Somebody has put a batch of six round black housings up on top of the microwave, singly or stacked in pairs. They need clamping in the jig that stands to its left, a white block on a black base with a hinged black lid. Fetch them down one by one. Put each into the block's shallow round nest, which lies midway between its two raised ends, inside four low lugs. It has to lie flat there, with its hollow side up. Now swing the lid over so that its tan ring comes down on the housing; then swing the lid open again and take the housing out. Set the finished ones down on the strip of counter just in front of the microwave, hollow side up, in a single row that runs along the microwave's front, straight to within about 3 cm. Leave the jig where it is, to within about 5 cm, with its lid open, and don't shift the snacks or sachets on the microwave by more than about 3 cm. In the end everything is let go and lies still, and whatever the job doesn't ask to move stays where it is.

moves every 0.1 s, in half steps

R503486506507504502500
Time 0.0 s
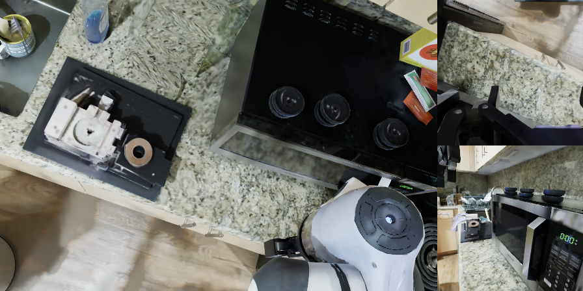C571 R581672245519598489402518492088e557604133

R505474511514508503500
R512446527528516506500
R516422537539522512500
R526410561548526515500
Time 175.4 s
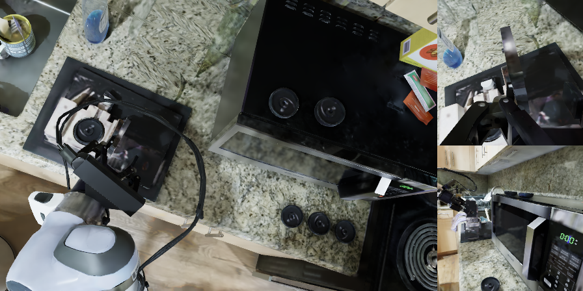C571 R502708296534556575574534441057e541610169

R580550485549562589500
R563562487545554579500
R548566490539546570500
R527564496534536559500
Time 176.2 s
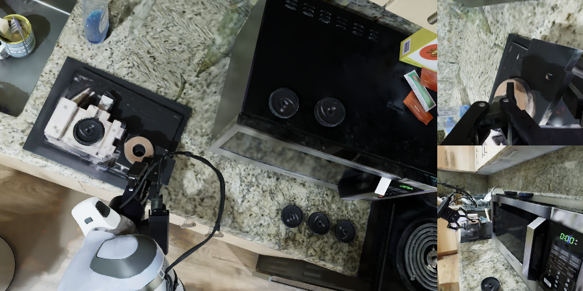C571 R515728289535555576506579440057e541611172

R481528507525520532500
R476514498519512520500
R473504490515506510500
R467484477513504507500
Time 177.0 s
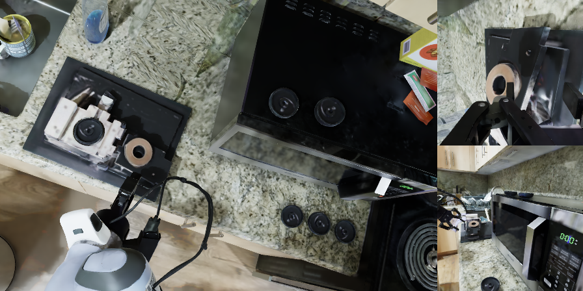C571 R506728280532564570477577440057e541610168

R426406535475522555500
R424424568472522557500
R422448586469524557500
R420472599468524556500
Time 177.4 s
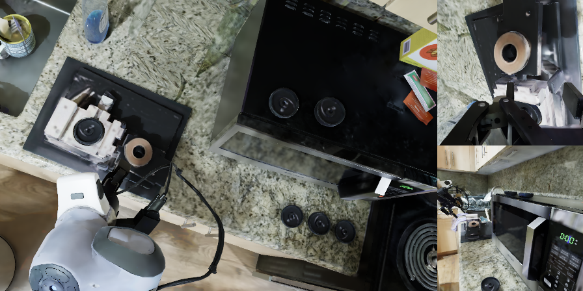C571 R496714285516582554447554435057e544608165

R416488606466522557500
R420518610466522554500
R425540613466520554500
R440558608469518549500
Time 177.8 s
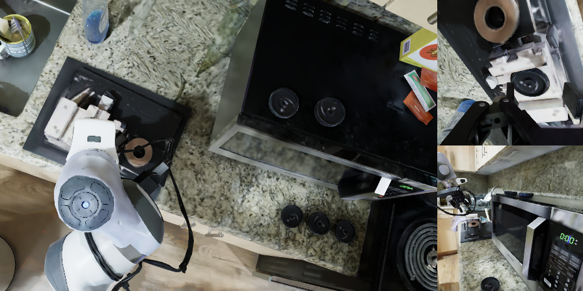C571 R486713298495592539426523436057e542613176

R447564601471516542500
R456556581478512532500
R462546561481508524500
R468530539486504514500
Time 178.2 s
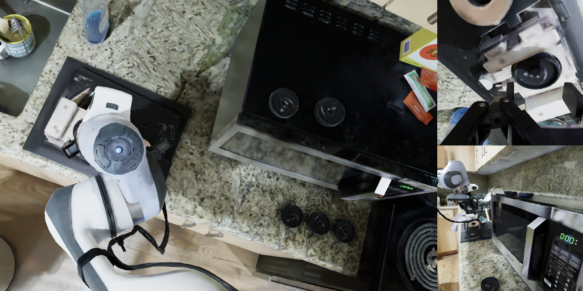C571 R483720308482593531419504441057e542620187

R474518522489500508500
R481510512493498504500
R484508507493498501500
R490510504493498501500
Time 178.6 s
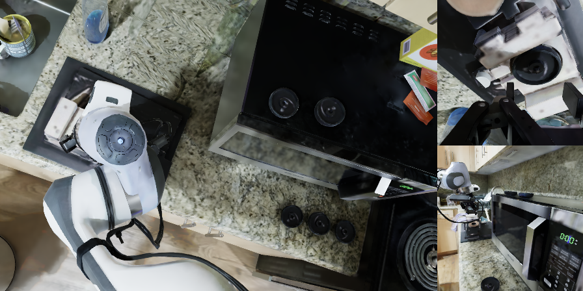C571 R481720310480593530419502441057e541621190

R490510504493498501500
R491510505
R496510507
R498506504
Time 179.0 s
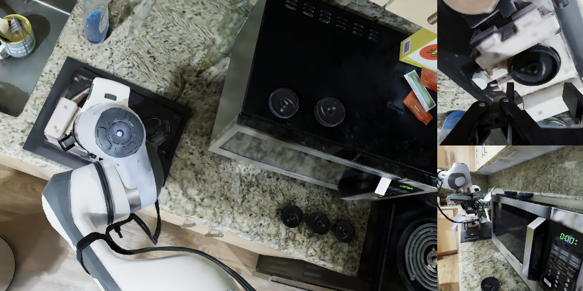C571 R480721310479594528419500441057e542623192

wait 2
R500498497
R500498497
R502498496
R503498497
R503498497
R503498497
R503498497
R503498497
R503498497
R503498497
R503498497
R503498497
R502500496
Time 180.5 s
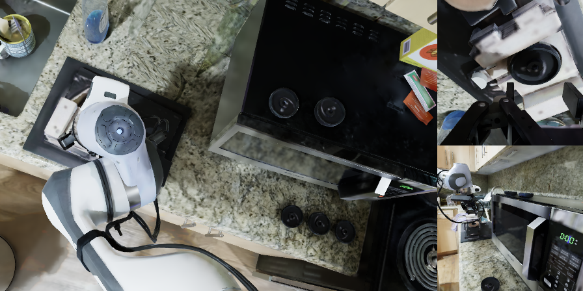C571 R480722311479594527420499441057e542623192

R502500496
R502502496
R502502496
hold
hold
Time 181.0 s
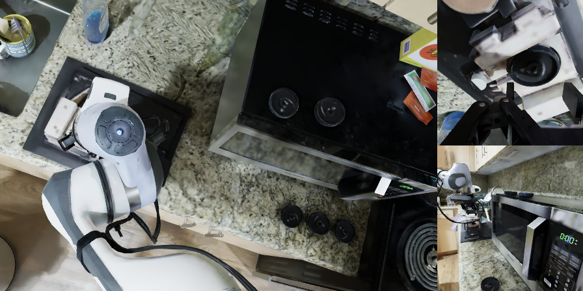C571 R480722310479594527420500441057e542623192

hold
hold
hold
R498510504500500500517
R498520507501500499517
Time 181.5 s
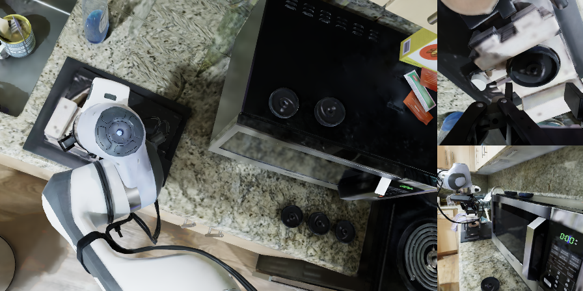C571 R480722310479594527420500441065e542623192

R497528508501500499514
R496534510
R494536511
R494536514
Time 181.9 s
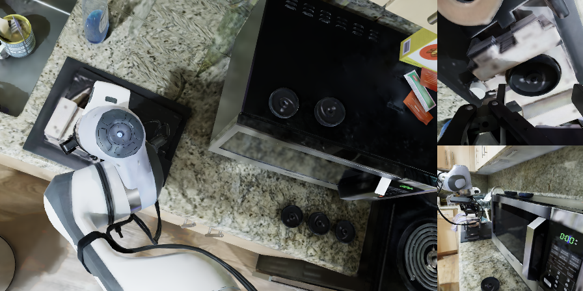C571 R481725309480595526420499441074e542623192

R494534514
R494530514
R494526514
R493524513
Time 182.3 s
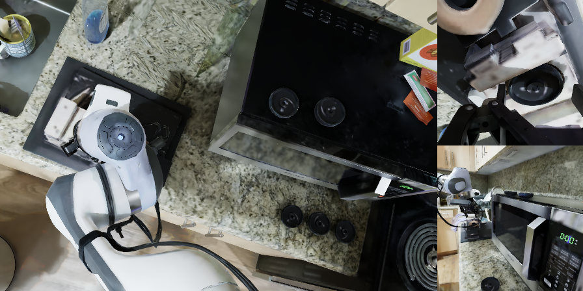C571 R481728308480595526419499441074e542624193

R493520515
R493516515
R493512515
R493510515
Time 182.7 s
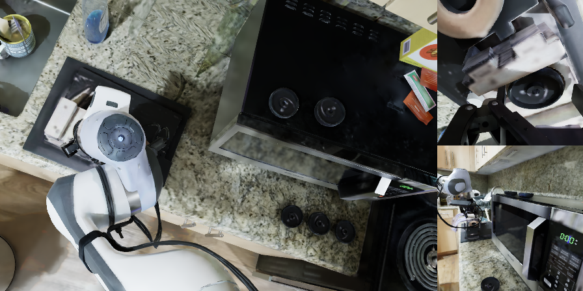C571 R481729308480595526419499441074e541624193

R493510515
R493510515
R494510514
R495508513
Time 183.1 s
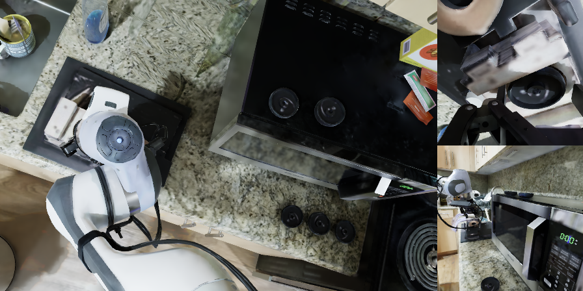C571 R480730309480594527420500440074e541625194

R498504510
R497498508
R498496507
R498496504
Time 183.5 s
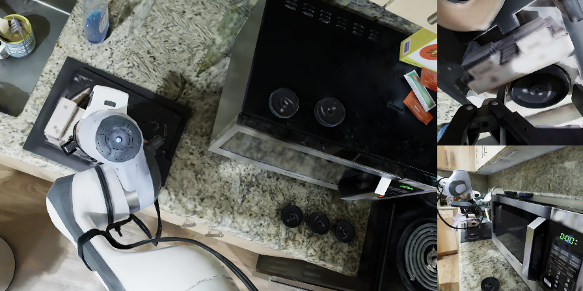C571 R480731310480594528420501440074e541626195

hold
hold
hold
hold
